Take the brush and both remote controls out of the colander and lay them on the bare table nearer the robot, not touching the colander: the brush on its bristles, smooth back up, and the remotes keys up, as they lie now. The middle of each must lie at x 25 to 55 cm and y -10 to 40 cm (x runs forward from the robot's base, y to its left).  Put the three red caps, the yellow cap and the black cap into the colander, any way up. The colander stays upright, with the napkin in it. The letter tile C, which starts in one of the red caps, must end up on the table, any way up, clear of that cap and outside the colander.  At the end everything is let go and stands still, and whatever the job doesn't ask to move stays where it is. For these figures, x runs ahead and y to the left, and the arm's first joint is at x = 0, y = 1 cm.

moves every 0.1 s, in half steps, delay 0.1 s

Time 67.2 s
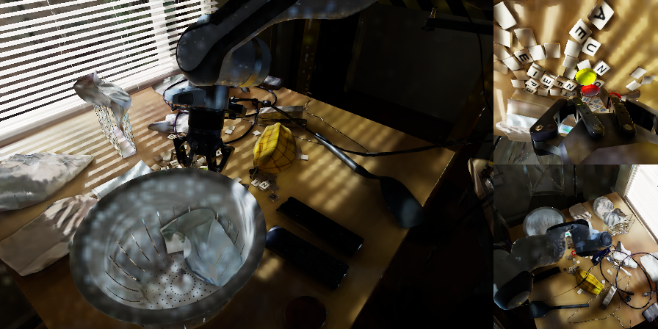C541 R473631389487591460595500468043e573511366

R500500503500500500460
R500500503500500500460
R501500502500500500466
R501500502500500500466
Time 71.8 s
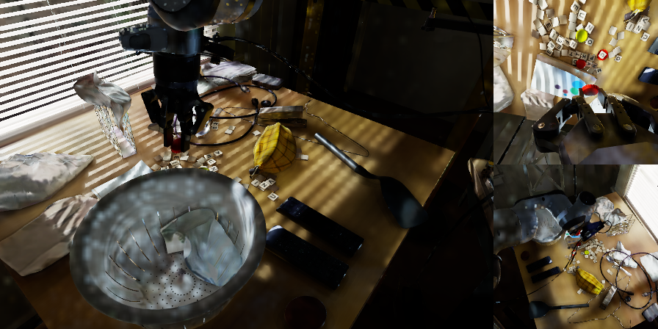C541 R467593377491598483591501458033e580490349

R535422403516514485490
R537452407515512486490
R536474412513510488490
R536502418512510489490
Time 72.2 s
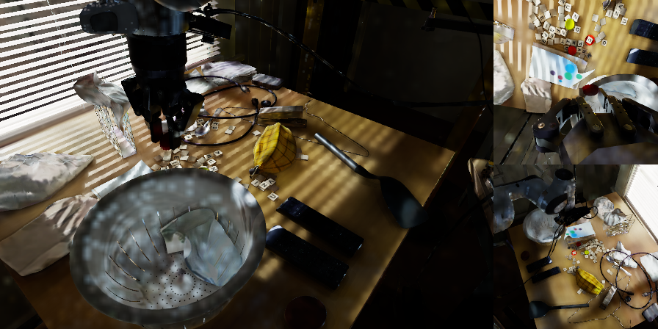C541 R467581361495600494588502452033e584483340

R532520420510508490490
R530532424510508490490
R523548435507506492490
R513562445505504496490
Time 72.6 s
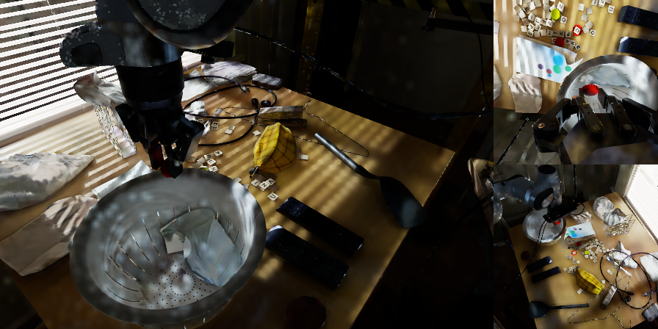C541 R470584347499600499586500449033e584482334

R507576452
R505560474
R502564473
R499568473
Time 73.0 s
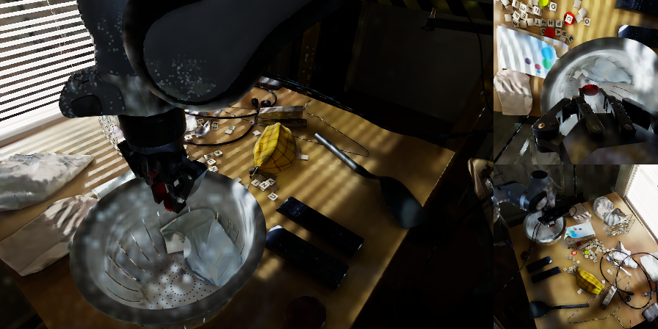C541 R471593339500600501586500449033e583484330

R499574466
R499586466
R498592471
R498576481
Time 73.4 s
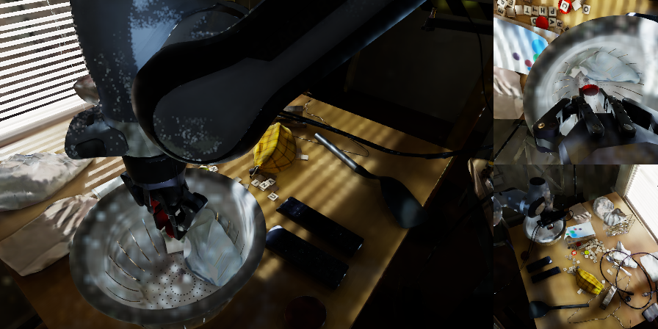C541 R471604334500600501586501449033e580488328

R498568491
R498558497
R496548498
R496542498
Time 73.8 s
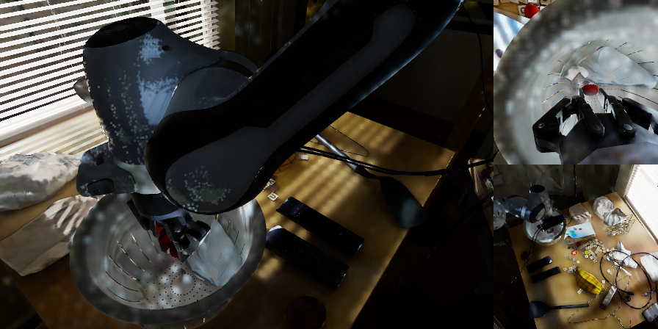C541 R471615333500600502586501449033e577493327

R496530498
R493524498
R493522498494504499490
R493522498494504499490
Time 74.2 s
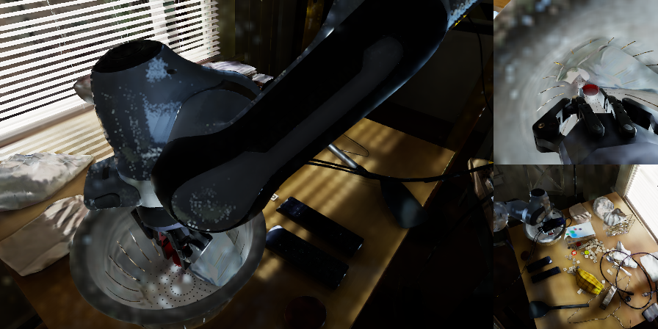C541 R472619333500600503586501449033e576495327

R492522496494502499490
R490524497493502500490
R490518497493502500490
R489516498493502500490
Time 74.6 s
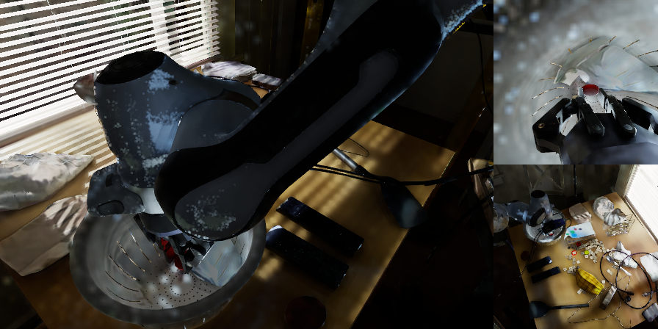C541 R472622333501600503586501449033e575497326

R489514498493502500490
R488510497493502500490
R489508496493502500490
R490506497494502499514
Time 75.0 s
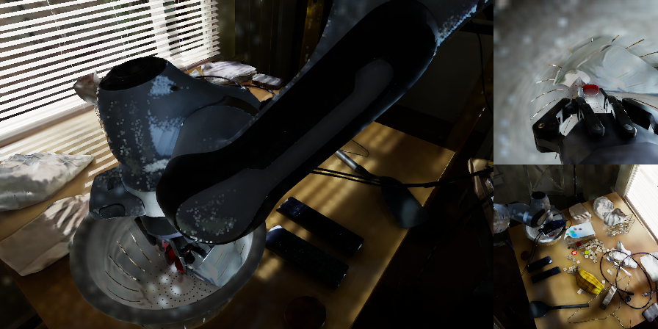C541 R472623333501600503586501449033e574497327

R490504497494502499514
R490504497494502499514
R490504497494502499509
R492504499
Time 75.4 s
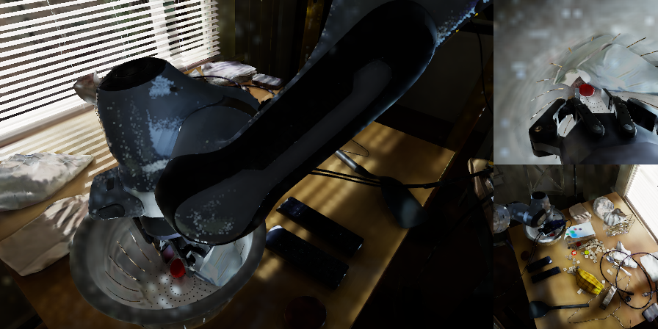C541 R472624332500600502586501449047e574498327

R496504501
hold
hold
R503498498
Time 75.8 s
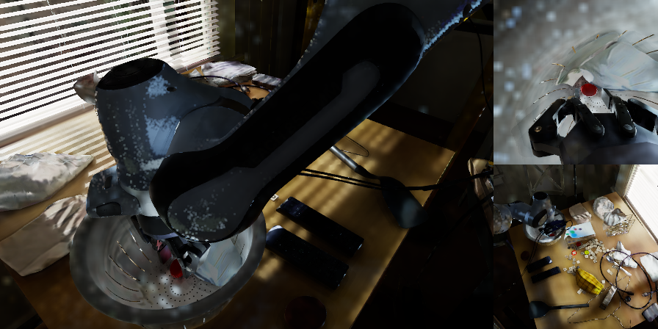C541 R470624333500600501585500447047e573499328

R503496498
R503498498
hold
hold
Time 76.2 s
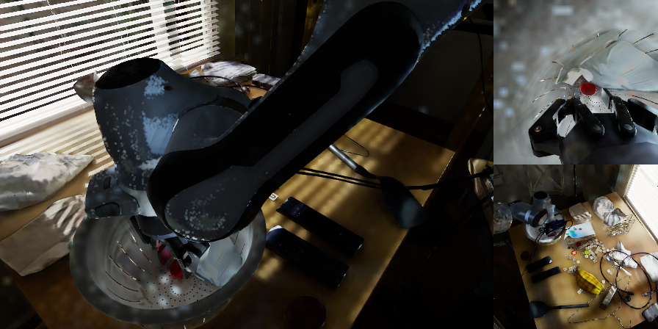C541 R470624332501600500585499448047e573499328

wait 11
R503474500
R503450500
R503418500
R504392502
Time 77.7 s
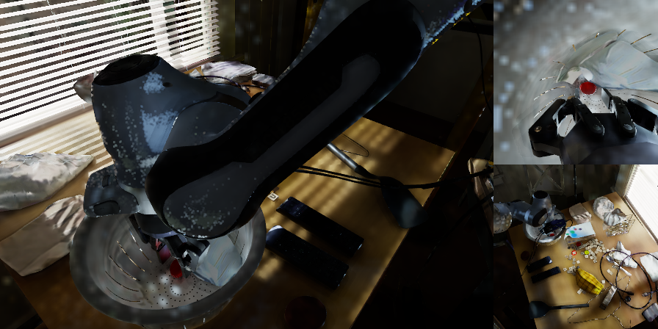C541 R470621332501600500586499448047e575497328

R506374518501504502500
R509368531501506502500
R513364553500510503500
R516362568500514503500
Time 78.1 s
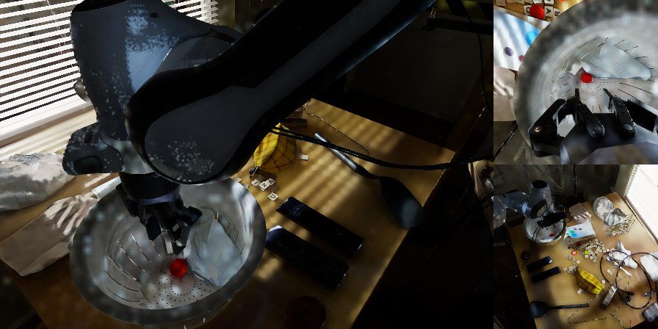C541 R469605333499600498585499447047e578491329

R517372592498518504500
R517384608495520504500
R515418612495520504500
R511450607495518504500
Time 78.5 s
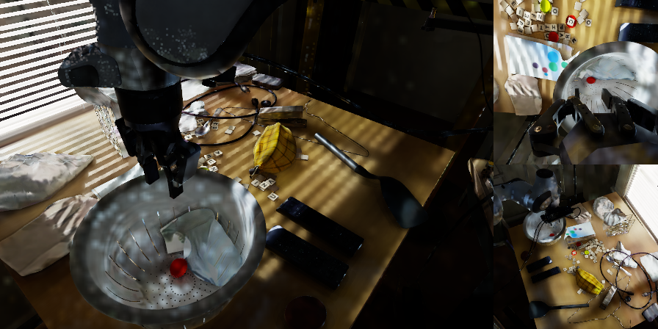C541 R469586346497600497581501441047e584483334

R506474601494516505500
R504490568495512504500
R501502567495512504500
R496510571495512504500
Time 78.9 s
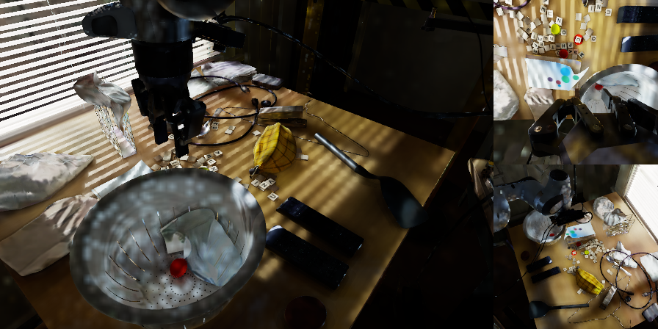C541 R470582360495600494575500434047e586481340

R491516584496512505500
R490516570498510504500
R484536568498510504500
R476554561499510506500
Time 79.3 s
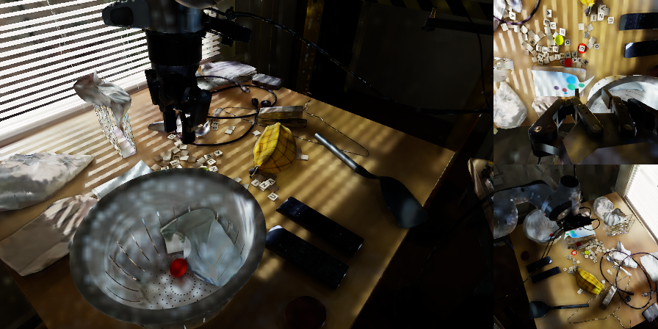C541 R471583370494599491571498430047e585481344

R470570566499510508500
R470560553500508507500
R471570545502504506500
R468576534
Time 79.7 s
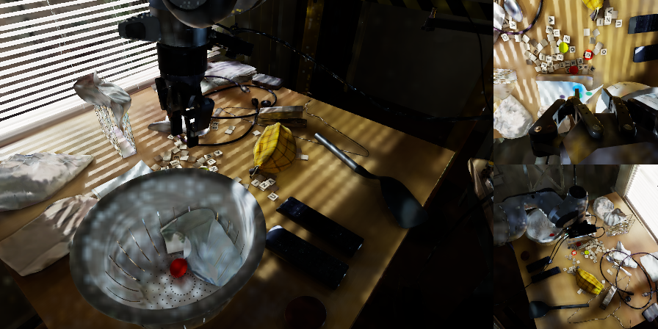C541 R471591378492599490568498427047e583485347

R467586530
R468568524
R470570523
R470564517
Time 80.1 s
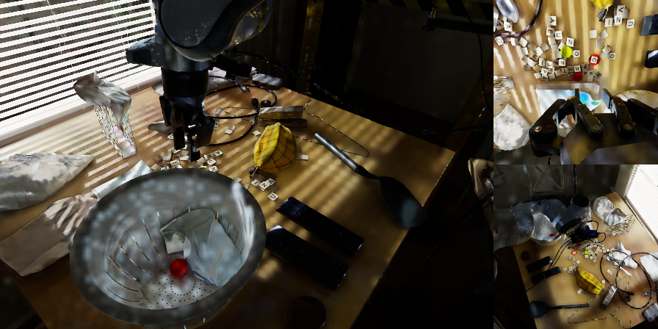C541 R471602381493599491568498427047e579490348

R471562515
R472554513
R472548513
R474540512
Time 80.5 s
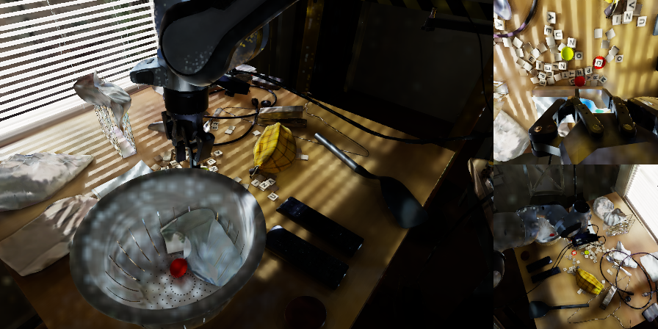C541 R470612381493599491568498427047e576495349

R474534512
R476528511
R476526511
R477520510
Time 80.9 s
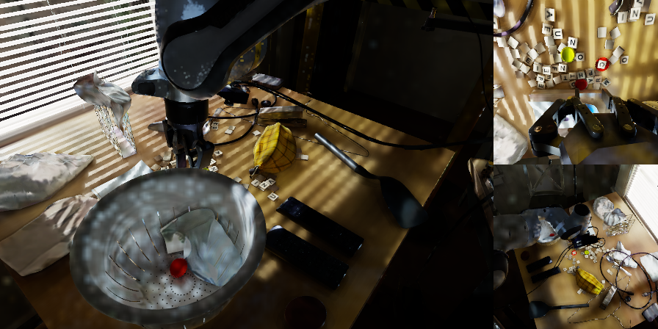C541 R470615382493599491568498427047e575497350

R477520510
R477522510
R477520510
R477516510
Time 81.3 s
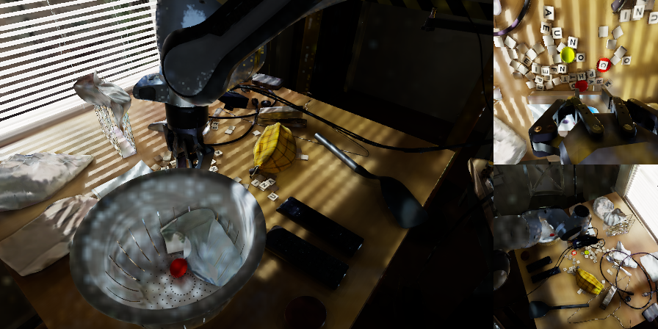C541 R469618382493599491568498427047e574499350

R477510510
R477506510
R477504510
R482506509
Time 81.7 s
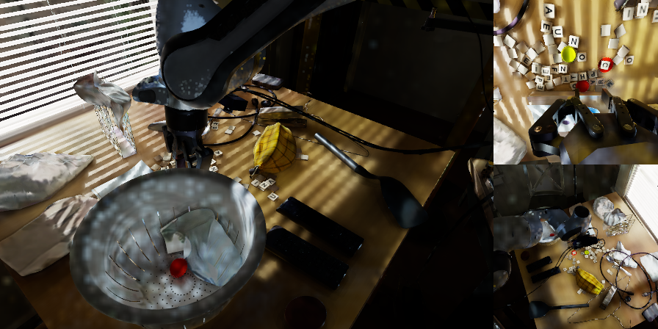C541 R468619382492599491568499427047e574500350

R488506507
R492504503
hold
hold
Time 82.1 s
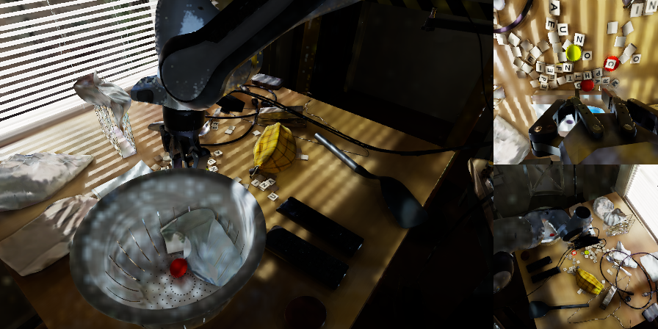C541 R466620383490599491568500426047e573501351

hold
R504498499
R504498499
R504498499
R504498499
R504498499
R504498499
R504498499
R504514499
R503530498
R503544498499500498500
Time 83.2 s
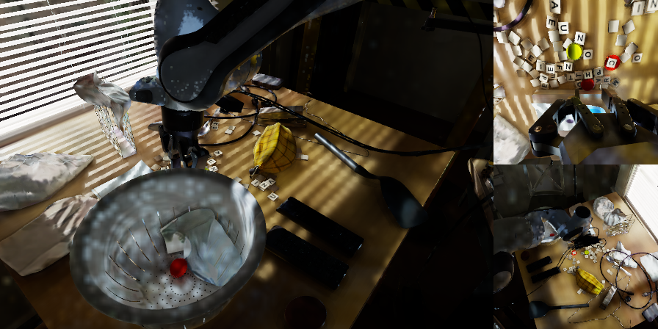C541 R466620383490599491568500427047e573502351

R502554496
R498554497
R494550499
R490538500
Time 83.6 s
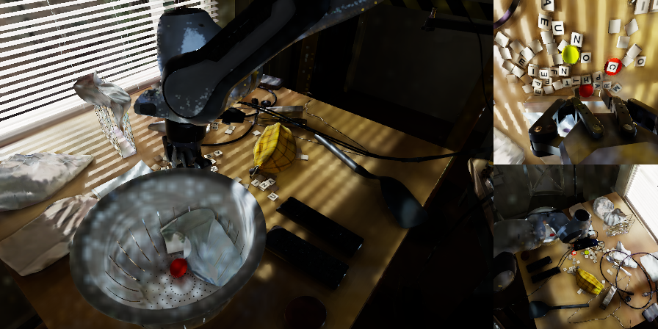C541 R468626382491599491568499427047e572505351

R487528502
R485516504
R487508502
R487504502
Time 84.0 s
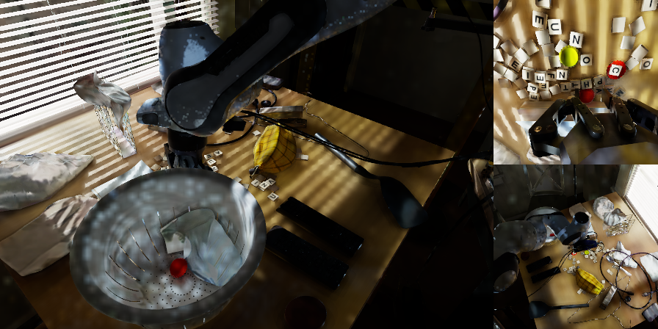C541 R468630382492599491568499427047e571507351

R488504501
R488504501
R488506501
R491506502498500501460
R493506500498500501460
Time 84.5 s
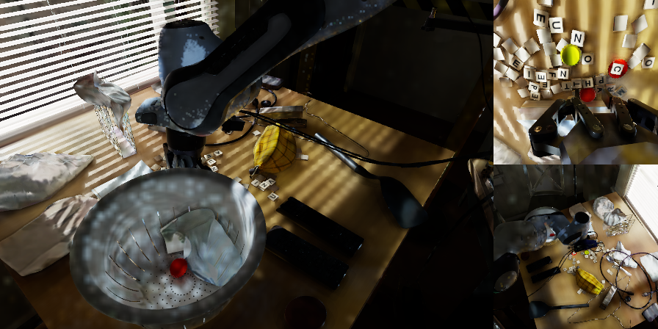C541 R467630382491599491568499427046e570507352

R496504501498500501460
R497502500500500500464
R502502499500500500468
R502502499500500500468
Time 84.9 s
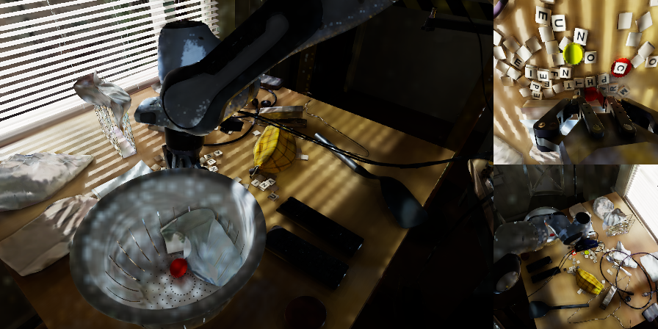C541 R466630382490599490568500426031e570508352

R502502499500500500468
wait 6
R502486499
R502470499
R502452499
R502432499
R503434498
R509446498500500497475
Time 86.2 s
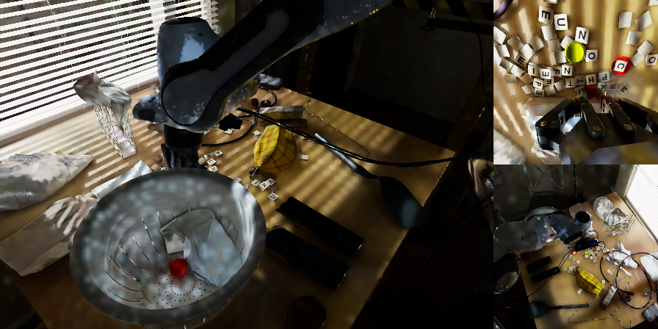C541 R465628382489599491568501426019e571507352

R515462496499500496485
R520474497500500493494
R500500500500500500500
hold
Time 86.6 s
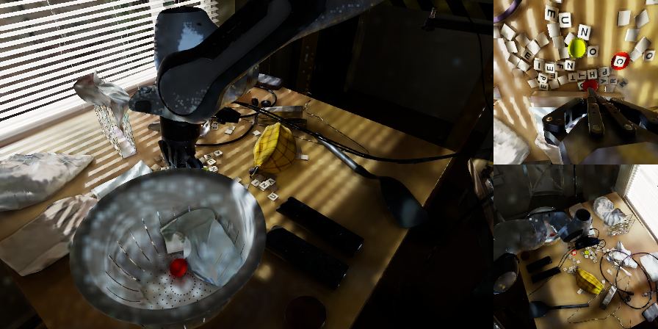C541 R464625382488599490568501427000e571506352

hold
hold
R498498504
R498498504
R501498504505500496540
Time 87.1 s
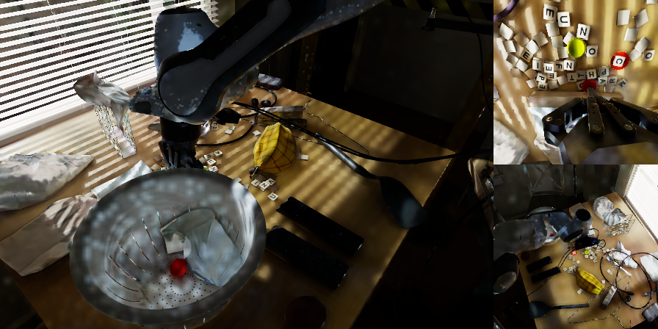C541 R464625382488599490568501427000e571506352

R502500503508500491540
R504502505512500486540
R505502504514502482534
R504502505514502482525
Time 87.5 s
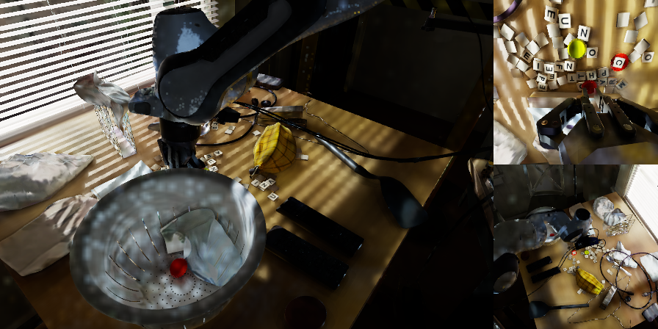C541 R464625382490599492569501428024e571506352

R502502506515504484517
R500512507513504488508
R500518507510504490500
R500520507507504492500
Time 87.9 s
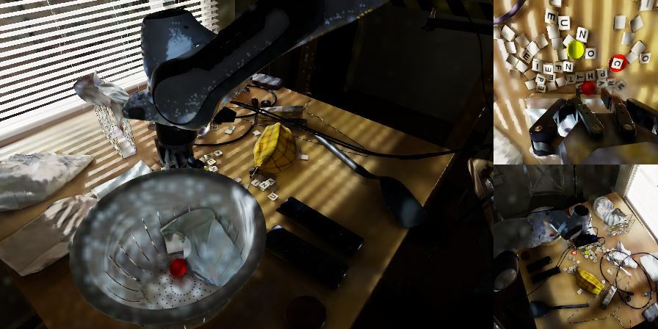C541 R465626382495600495569500428045e570509350

R502520509507504492500
R500516507508504494500
R499516508506504495500
R499512508506504495500
